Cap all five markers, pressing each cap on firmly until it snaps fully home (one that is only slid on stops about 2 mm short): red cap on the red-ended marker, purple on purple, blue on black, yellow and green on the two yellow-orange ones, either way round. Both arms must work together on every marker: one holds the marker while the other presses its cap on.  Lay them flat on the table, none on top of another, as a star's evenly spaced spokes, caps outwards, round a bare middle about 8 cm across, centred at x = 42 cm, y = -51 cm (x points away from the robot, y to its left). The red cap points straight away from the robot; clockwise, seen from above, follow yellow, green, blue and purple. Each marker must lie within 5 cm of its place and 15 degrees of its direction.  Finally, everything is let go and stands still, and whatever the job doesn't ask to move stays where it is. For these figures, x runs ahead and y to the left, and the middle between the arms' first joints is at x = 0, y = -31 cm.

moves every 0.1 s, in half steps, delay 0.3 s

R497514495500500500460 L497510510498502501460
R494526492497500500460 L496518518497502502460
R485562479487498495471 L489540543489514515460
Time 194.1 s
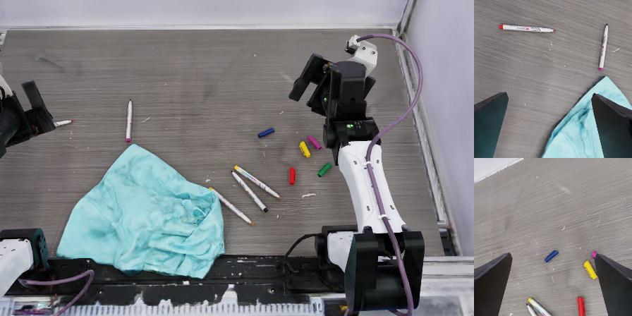C556 R538711437497538592591539486088 L390713420492555583595480522088

R476584470481496491500 L480554566481526528483
R471612459463492479500 L473560586471548545487
R470634450449488470500 L470560595463566556500
R474642450444486459500 L471542597464584560500
R482654447444484452500 L469520601470596558500
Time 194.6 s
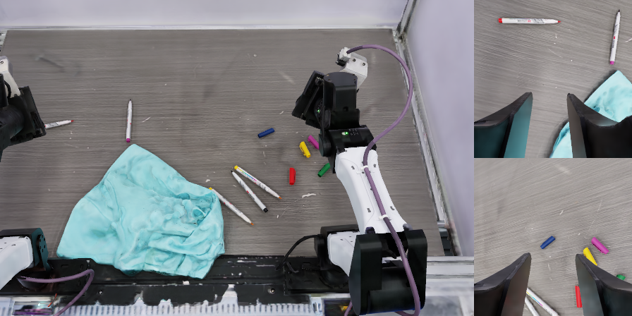C556 R533724432494548587593535487048 L389724425494567574598491516034

R495646452456488455500 L471510597473606551500
R506622464472494464500 L470522585466612546500
R514572485492500479500 L473540573461616538500
R513536508505504487500 L475548565459620529500
R510508520510504493500 L479556559461622518500
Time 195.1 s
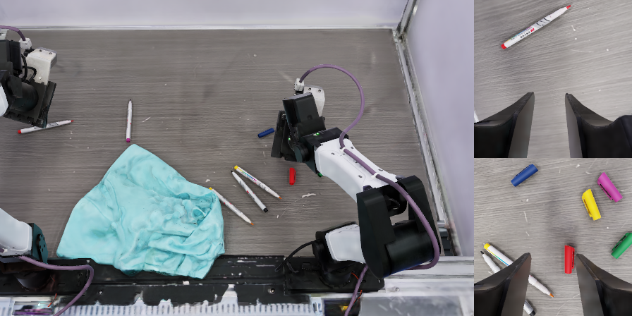C556 R526753421497577564599510493048 L384737443503586551591519463034

R506496523511504495500 L479560557464620508500
R508492519509502496500 L485564545471600501500
R508494514507502495500 L489566533479582495500
R507496510507502495500 L496550512488554494500
R507496507504502495500 L501530504495532493500
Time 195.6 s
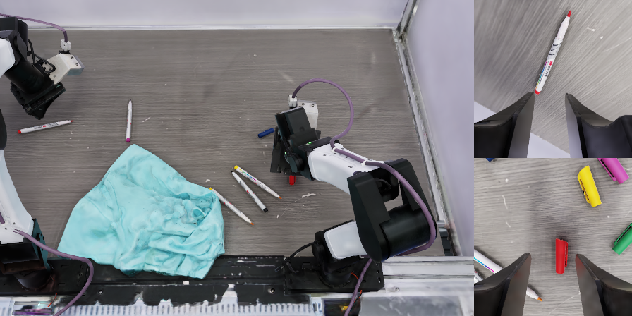C556 R526758421500577563599507492048 L379751457516596522546512412034

R507498507504502495500 L501506502499518496500
R508498504 L502496503501510494500
R504498502 L503496500499506496500
L503496500499504496500
L502496499
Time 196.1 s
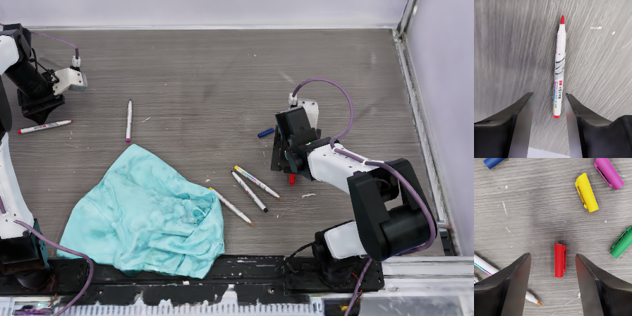C556 R527757422502576565599505491048 L378758459520597512526507404034

L502496499
L502496499
L502496499
L499496498
hold
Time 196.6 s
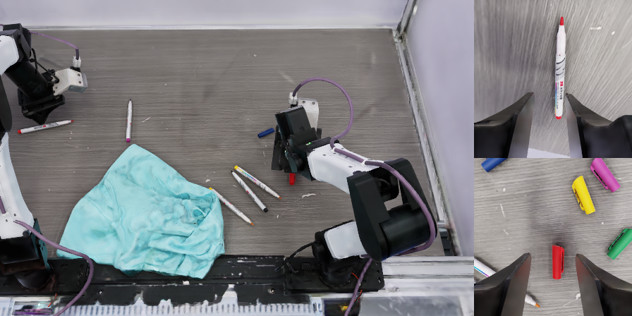C556 R528757422503576565599504491048 L378758459522597512524507403034

hold
hold
hold
hold
hold
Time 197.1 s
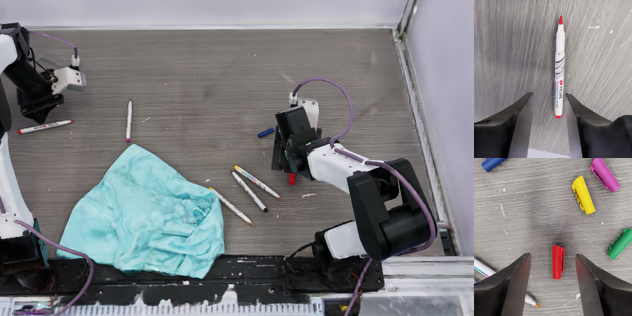C556 R528757422503576565599504491048 L378758459523597512524506403034

R499512498494498499488 L502510499497498500500
R499522496490498497488 L503518498494498499500
R501534492484498494491 L504530495492498499500
R500538490481496494500 L504534492490498497500
R500530493487498495500 L504530492492498499500
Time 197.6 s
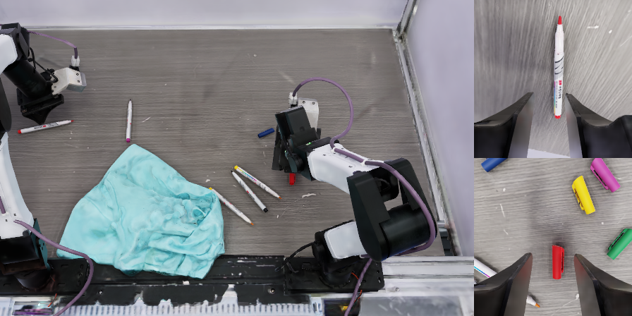C556 R528758422503576565599504491037 L378759459523597511524505403034

R498520497490498497500 L504522492494498499500
R497512500494498499500 L503518493494498499500
R500510500494498499500 L503518493
R497510500494498499500 L503522493494498499500
R497512500494498499500 L504522492494498499500
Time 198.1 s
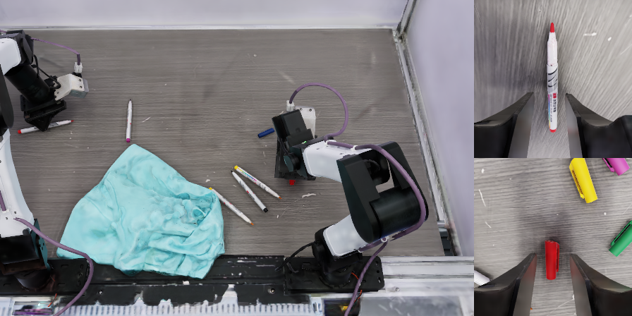C556 R529764419506582557600499491037 L379764457524597506524500403034

R496514498493498500500 L504522492494498499500
R499518496492498499500 L503520493494498499500
R498518494490498497500 L503518493
R499516491490498497500 L503518493
R500516490489498498500 L503518493
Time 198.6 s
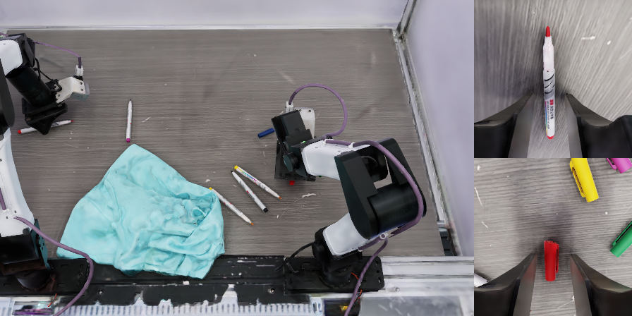C556 R529765420506582556600499491036 L379766457524597503524498403033

R502516489489500498500 L503518493
R502516489489500498500 L503518493
R501516487489498498500 L503516493
R501516487489498498500 L503516493
R501518487489498498500 L503516493
R501518487489498498500 L503516493
R501516487489498498500 L503516493
R501516487489498498500 L503516493
R501516487489498498500 L503516493
R501516487489498498500 L503516493
R499508491493498500500 L502508496497498500500
R498500494497498500500 L502500499500498500500
R498502494497498500464 L502500499500498500468
R498502494496498501464 L502502499500500500468
R499502496496500501476 L502500496500500500479
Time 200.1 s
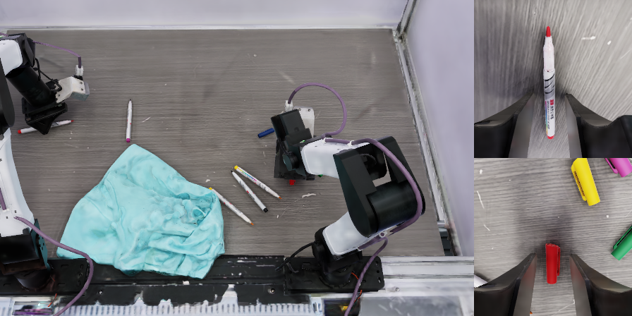C556 R528765420506582557600499491036 L379766457524597503524497403033

R499502496496500501488 L504500492497500500493
R498502497497498500488 L503500493497500500493
R499502496497498500488 L504502492497500500493
R499502496 L502484496503500500493
R499502496 L501468502508500501493
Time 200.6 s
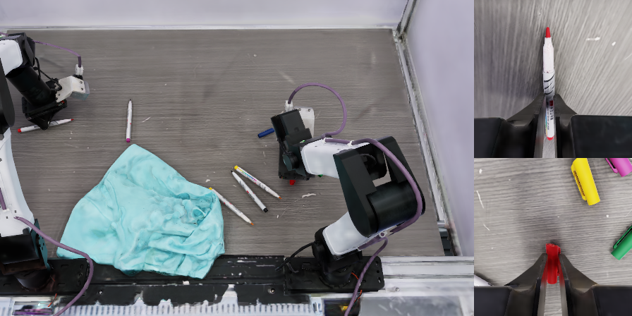C556 R528765420506582557600499491013 L379766458524597504524498403009

R499502496 L500442507514500502493
R499502496 L500416514522500504493
R498492501501500502490 L510398510521498502493
R496482505505500504490 L522384507520498503493
R494462512515498507490 L571384486510492493493
R489442523523498511490 L614390468500486486493
R482428530525500511490 L656400457491480477493
R480428531519502509490 L676408451485474472493
R457426550522526524490 L675422446478468469493
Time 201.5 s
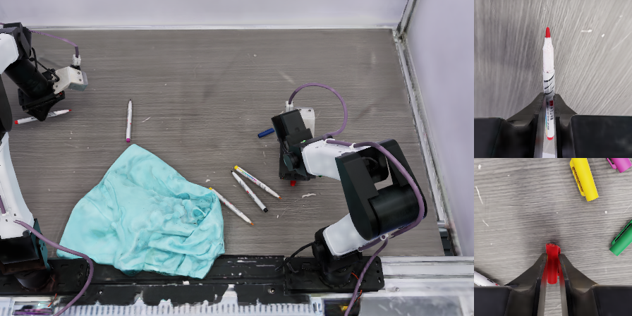C556 R528762420505581558600500492013 L384755456525597508527501404009

R434416576532548538490 L673432446472464471493
R420420591543570560490 L673438443467464474493
R418432598549582573490 L676442444464464477493
R419436604557590587490 L677454442460466482493
R417430611562590598490 L677468438455468485493
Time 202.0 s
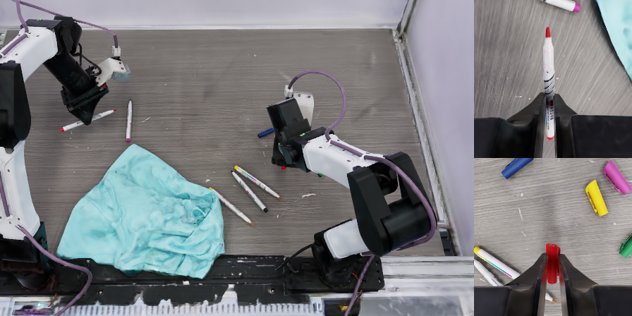C556 R520752426502575566598513483013 L417747446538592495537480409009

R408424609565586606490 L674474437457472491493
R403422606566582610490 L670470438461474493493
R405426584558568596490 L649466448472478495493
R407428566551556582490 L628464456479482495493
R430422550540540560490 L591466469488486496493
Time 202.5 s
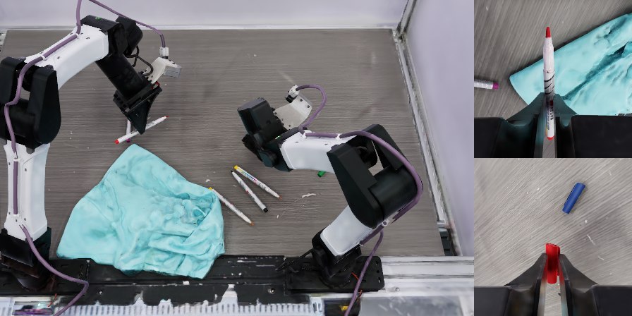C556 R504750437504560580567558453013 L450745435544587479547457423009

R449422539534530544490 L563468482495488496493
R479436532526524530490 L536470492499490496493
R495452528519520520490 L522472497502494496493
R500460524516516516490 L517474503504496495493
R497462524514512512490 L515474504505500494493
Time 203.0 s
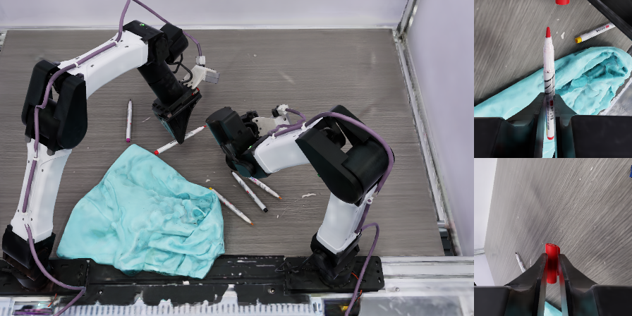C556 R490746441504548587538580454013 L466744429545585473552450431009

R496464522515510511490 L515474504505500494493
R496464522514510510490 L515474504507500493493
R496468518513508508490 L514476502505500494493
R498478514509506506490 L510482500504502495493
R500488507505504504490 L507482503505502497493
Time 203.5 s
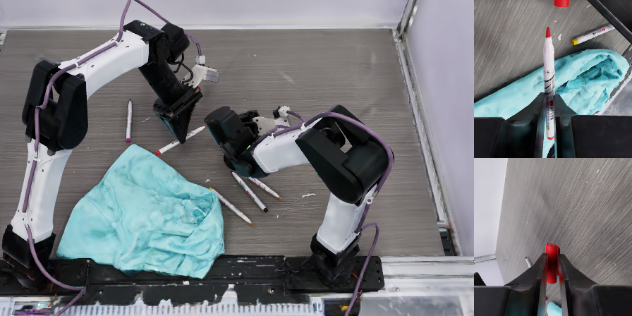C556 R490744443506546589534583455013 L467743429546585474553450432009

R501498502 L502486503
L498490501
R499504498 L497494500
R499504498 L497494500
R499504498 L496494498
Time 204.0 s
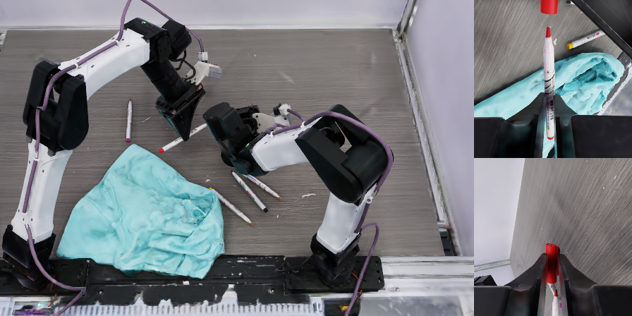C556 R490740445508542591529586458013 L469741429548584474552449431009

L497494500
L497494500
L499496498
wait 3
L497504500
L497504500
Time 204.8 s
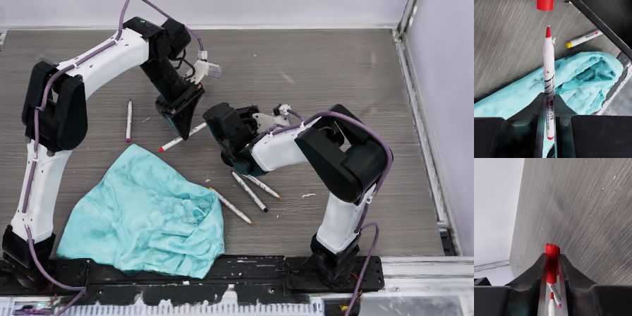C556 R490741445508542590530586458013 L468740429548584475552450431009

L497504500
L499504498
L497504500
R495502496500496500490 L497506502
R491502494 L493508505498498501493
R486502490500494500490 L493506505
R482502488500492500490 L493506505
R481502487499492498490 L497506502
R480502485499492498490 L497506502
R485502489499494498490 L497506502
R489502491 L499506506
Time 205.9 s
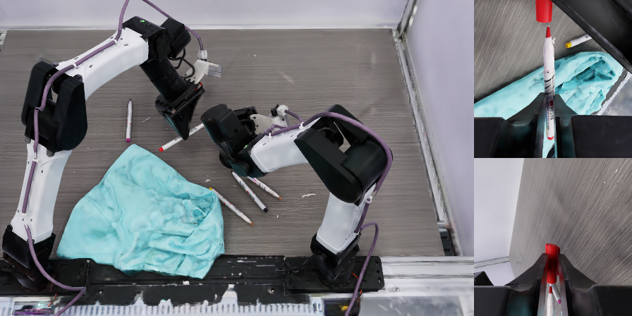C556 R488741444506542591531586458013 L468740429548584475552450431009

R491502494 L502506506
R491502494 L503506508
R491502494 L503506508
R492502496 L503506508
R493502497 L505504507
R496500498 L505504504
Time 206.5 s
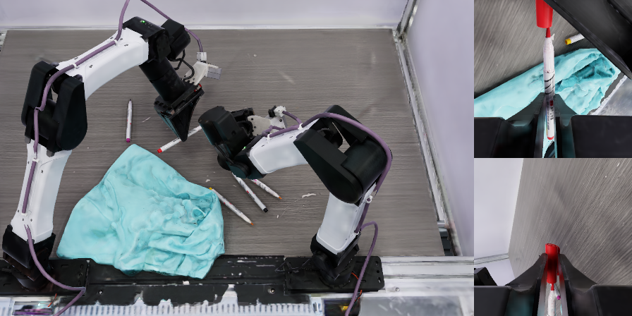C556 R487741443505542591531586459013 L467740428547584474553450432009

hold
R503504500 L500502497
R506504501 L498502494
R506504501 L497502492
R506504501 L497502492
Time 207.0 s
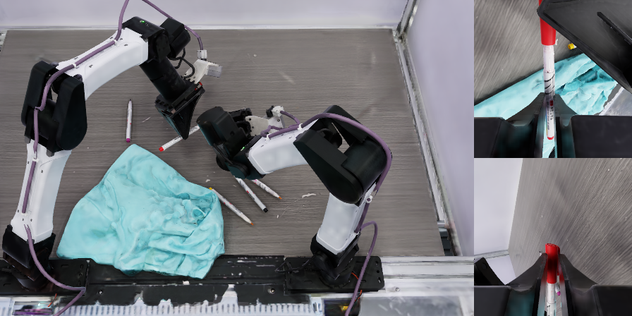C556 R485740442503542591532586459013 L468741430548584476552451430009

R504504499 L497502492
R503504498 L497502492
R504504499 L497502492
R493504490 L497502492
R483504483499504498490 L497502492
R473504475 L498502494
R470502472 L498500497
R446502465496492508490 L526492526512500486493
R415500453492476516490 L557486555529502472493
R391498443487462524490 L583474586544504459493
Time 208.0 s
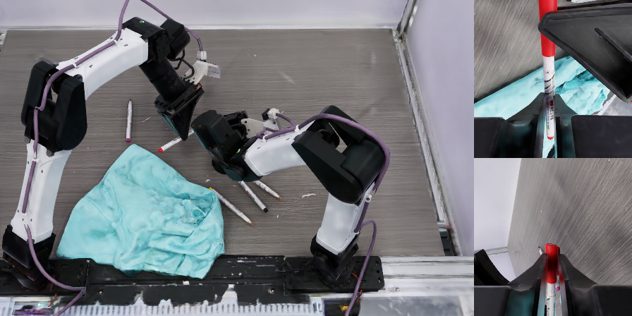C556 R483741440504542591532585459013 L467741429547584474553450432009

R374496433484452526490 L601460605554504449493
R383496439484454526490 L597460605554504449493
R384496440484454526490 L595460606553504450493
R384496440484454526490 L595460606553504450493
R385496439484454526490 L597460605553504450493
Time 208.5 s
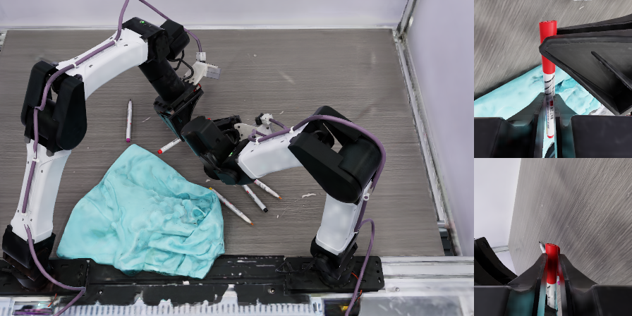C556 R480740438504542591532586459013 L467741429547584474553449432009

R439498470492476516490 L554478562532502472493
R494500499500498503490 L512496521510500493493
R518500514500502500490 L505498514507500495493
R539500527502504499490 L497500507503500500493
R535500524 L502498506
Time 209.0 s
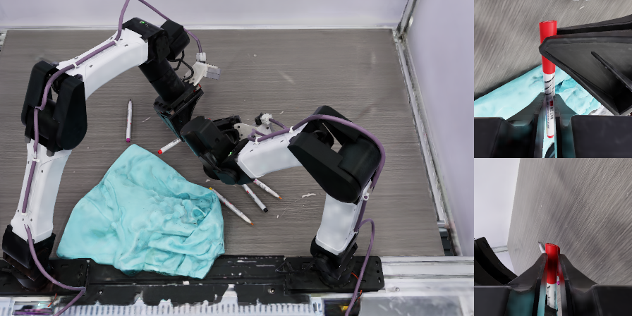C556 R480741438504542591532585459013 L467741429547584473553449432009

R529502516
R523502508 L498498497
R522500507500506503490 L498496497
R523500505500506503490 L498496497
R523500505501506502490 L498496497
R523500505501506502490 L496494498
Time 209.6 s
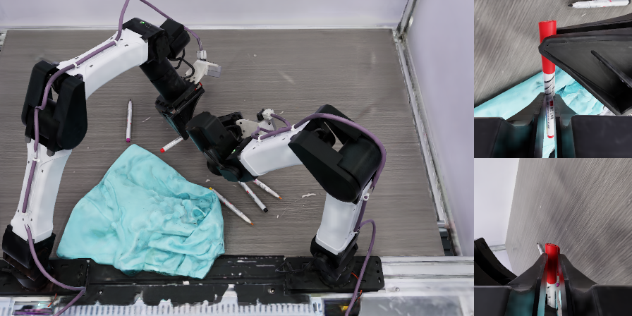C556 R481741440502543590534585459013 L468742430549584476553450431009

R521498505501508502490 L496494498
R521500505502508499490 L494496499
R520504503500508497490 L493500497
R517506503500508497490 L492502496
R516506501500506497490 L494504495
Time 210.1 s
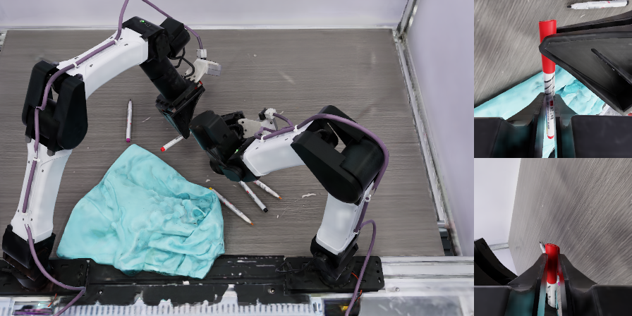C556 R481740440500542591532586460013 L469741431549584476552450431009

R514506502499506496490 L494502495
R514506502499506496490 L494502495
R514506502499506496490 L494502495
R514504502499506496490 L494502495
R512504504499506496490 L494502495
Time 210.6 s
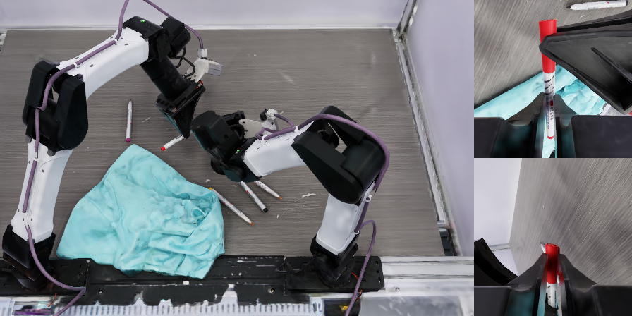C556 R481740440500542591531586460013 L469741431549584476552450431009

R512504504499506496490 L494502495
R512504504501504494490 L494502495
R512504504501504494490 L494502495
R512504504501504494490 L494502495
R512504504501504494490 L494502495
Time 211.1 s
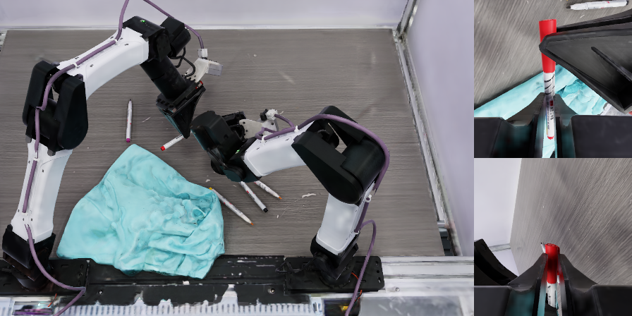C556 R482740440500542591530586459013 L469741431549584476551450430009

R512504504501504494490 L494502495
R512504504501504494490 L494502495
R502504496501504494490 L494502495498498501525
R495504489501504494490 L494502495498498501525
R495504489501504494490 L492494499498498501522
R471498486 L505484521508498494500
R467498484499488506490 L518482536516498488500
R474498484497484507490 L525482541520498486500
R497502517489474488490 L527486545520498483500
R519498550479466471490 L528488546520498483500
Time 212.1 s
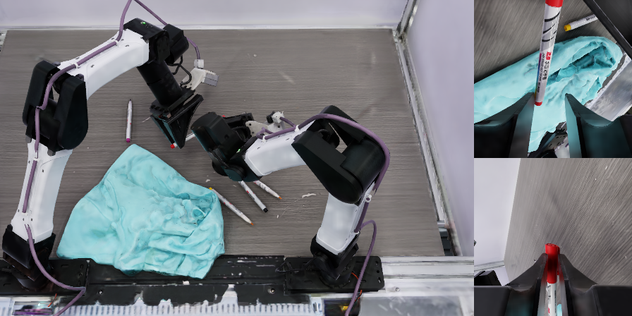C556 R488742440512542590532584457013 L464741425542585467555448435033

R524490596468448449490 L528488546522498482500
R510484621458430437490 L529488548522498482500
R485482638452414433490 L525482549520498483500
R479500636446404431490 L520474549518500484500
R477516622444398435490 L530474542527522483500
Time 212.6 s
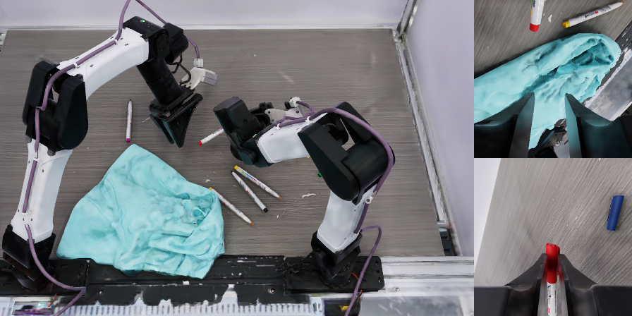C556 R506744453524550583549568445013 L464740425542585467555448435033

R477520617447396442490 L535482529534546486500
R477516612454398452490 L551516506544580486500
R476514611458400461490 L562548488553606489500
R471518607465406471490 L574572467559624490495
R467520605472410478490 L578582464562632488495
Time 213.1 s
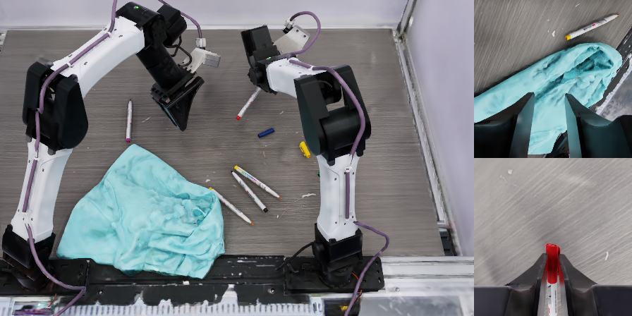C556 R519746481521569570586521453013 L468732432547585477541456420033

R458530586479424488490 L572590463563632485500
R453536572485434496490 L569588466564628479500
R439532548493448505490 L562570463557608477500
R429522535500458510490 L561542464552588473500
R423502526505464514490 L555510481542556473500
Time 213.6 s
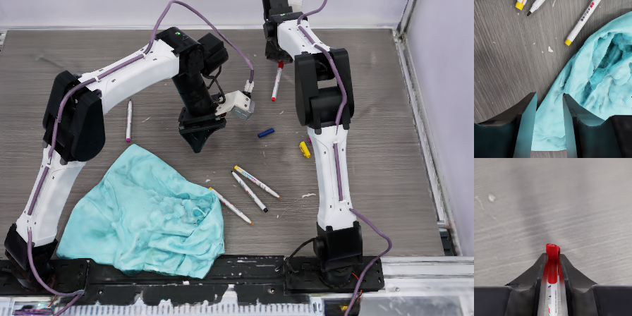C556 R528754500515580559598496481013 L478747419529591469470478407029

R418482529512470516490 L546496492531532475500
R417474532514472517490 L536494506522516479500
R418472534516474518490 L529498509516508484500
R418472534516474518490 L523498511512504486500
R418472534516474518490 L521496509509502489500
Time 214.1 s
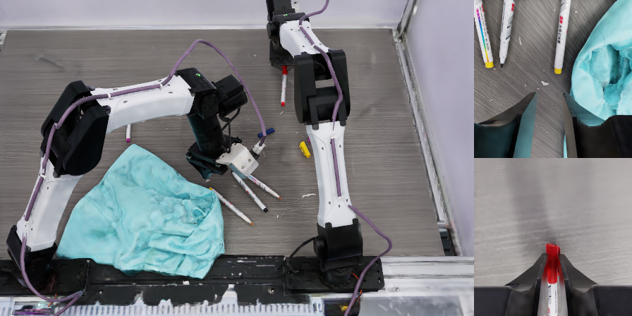C556 R529761500513583554599492489013 L482753411525593474436496424029

R424472532516476518490 L519494509510502490500
R435478526513480515490 L517494507509502491500
R452490515506486513490 L516494506509500491500
R475498506501492509490 L513494505505500494500
R494504502 L510496503
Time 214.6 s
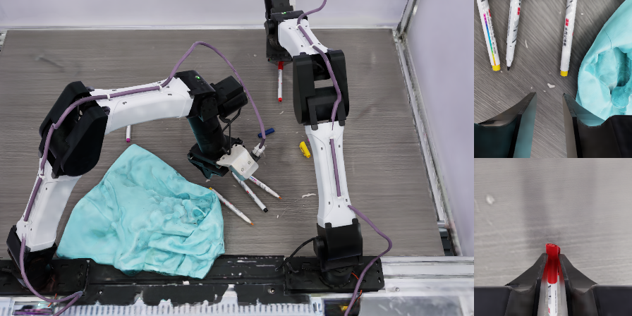C556 R523757504505580559600497496013 L483754412527593476435500424029

R508506497 L507498500
R512506496 L503500498
R513504498
R512504496
R509504496
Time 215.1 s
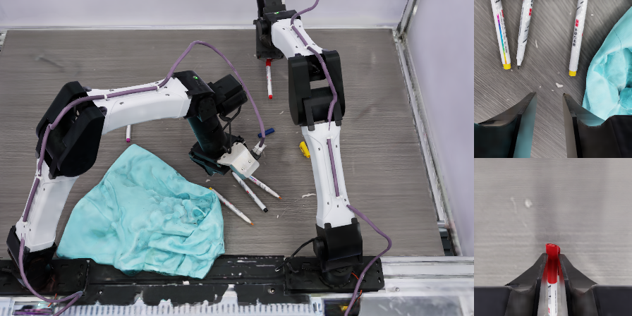C556 R518757505499579561600501501013 L485753413530593479434504425029

R504504495
R501504494
R499504496
R499504496
R500516493496500498490
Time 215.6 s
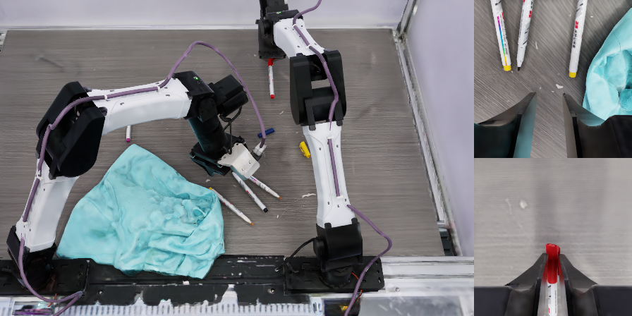C556 R519757505499580561600501500013 L485753413530593479434504425029

R499528488493500497490
R501542487490500497490
R501556484488500496490
R501556484488500496490
R501550484489500498490
R501534487492500499490
R499524488493500497490
R500520490
R500520490
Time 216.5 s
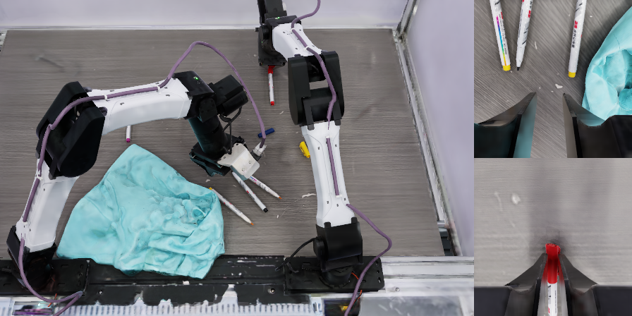C556 R520764504500582557600500500013 L485753412530593479434504425029

R500516490
R499514491
R499514491496500498518
R499514491496500498518
R499512491496500498517
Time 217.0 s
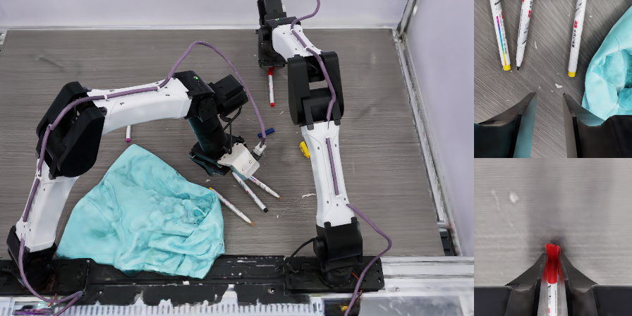C556 R520765504500583556600500500013 L485753412530593479434504425029

R499512491
R500510493
R500508493
R503508493
R500486497502500499500
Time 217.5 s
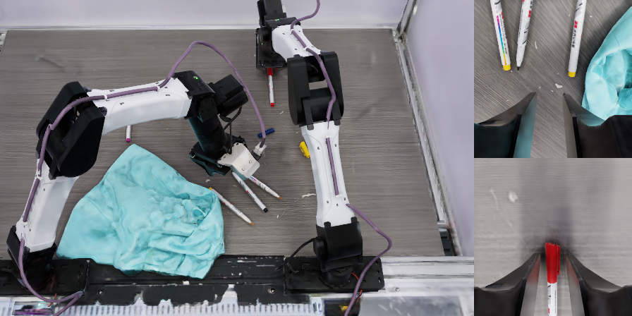C556 R520765504501583556600500500029 L485753412530593479434504425029

R501466502506500501500
R499434506511500502500
R499404508517500503500
R503388493514500502518
R506374481514498502518
R520372434500492497514
R528382391487484492500
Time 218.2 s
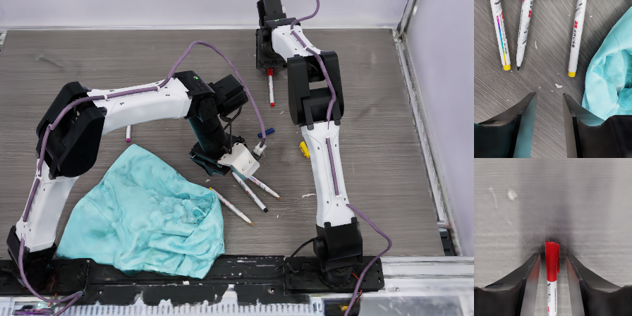C556 R520765502501583555600499500034 L485753412530593479434504425029

R538408353472476488500
R544434334462472488500
R548462326454468491500
R550480322451466493500
R547496324452468498500
